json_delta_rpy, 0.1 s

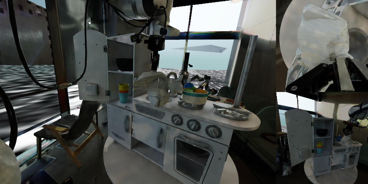R 542 -93 615, 23 13 -96, 90 36 26, 11. Camera 20 -301 660, 85 47 -24, 49 -87 3

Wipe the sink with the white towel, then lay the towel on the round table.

{"arm": {"position": {"x": 0.2, "y": -0.4, "z": -0.9}, "grip": 0.00}}
